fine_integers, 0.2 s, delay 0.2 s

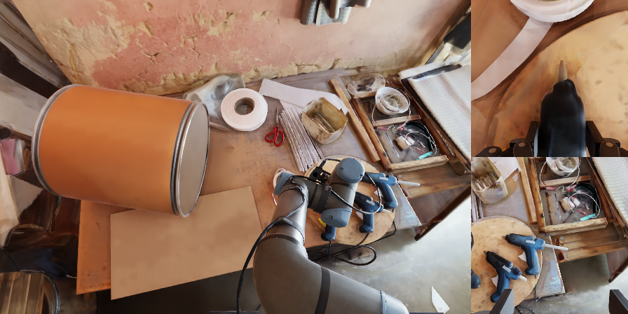R 373 -367 431, 48 -1 -88, 2 -100 2, 87. L 446 -30 34, 0 0 -100, 79 -62 0, 48. Camera 133 298 1058, 45 0 -89, 0 -100 0
37279,-36732,43115,30326,316,7686,8699,44610,-2983,3423,28228,13763,38,4790

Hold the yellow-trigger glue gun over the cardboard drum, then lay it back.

37280,-36734,43119,30324,315,7687,8760,44558,-3090,3264,28239,13751,-10,824
